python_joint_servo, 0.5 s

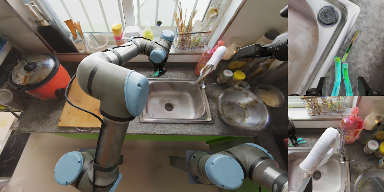R joints -73 -54 -110 -77 83 15, 376 -369 609, 52 1 -85, 0 -100 -1, 88. L joints -113 -135 -71 -70 93 -143, 621 -82 194, -7 12 -99, 87 49 0, 52. Camera 51 -1 941, 44 2 -90, 2 -100 -2
right.servo_j([-1.267, -0.936, -1.922, -1.346, 1.443, 0.264])
right.gripper.move(0.088)
left.servo_j([-1.975, -2.357, -1.236, -1.220, 1.627, -2.494])
left.gripper.move(0.052)

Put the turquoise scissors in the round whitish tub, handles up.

left.servo_j([-1.972, -2.365, -1.247, -1.202, 1.627, -2.492])
